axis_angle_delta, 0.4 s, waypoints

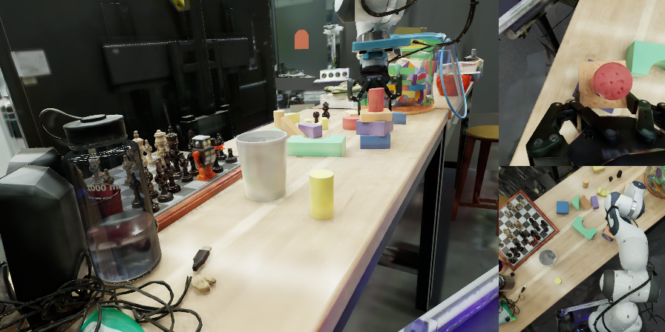R 495 -150 84, -30 31 -90, 71 71 0, 73. Camera -102 564 263, 84 -44 -32, -49 -86 -11

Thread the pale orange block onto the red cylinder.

position: -0.3 0.3 0.1; rotation: -0.45 -0.87 0.22 0.6; gripper: 3.3
